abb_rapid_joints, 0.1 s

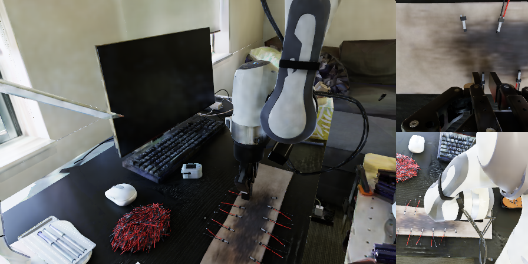R joints 5 20 2 -155 -4 176 7, 384 52 21, 0 1 -100, -9 100 1, 16. Camera 158 611 497, 50 -75 -44, -84 -54 -5
MoveAbsJ [4.8,19.7,1.8,-155.5,-4.0,176.2,6.6], vmax, fine, tool0;
g_MoveTo 16.4;

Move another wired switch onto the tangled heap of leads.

MoveAbsJ [5.1,20.5,1.4,-154.6,-4.1,175.7,6.7], vmax, fine, tool0;
g_MoveTo 0.0;
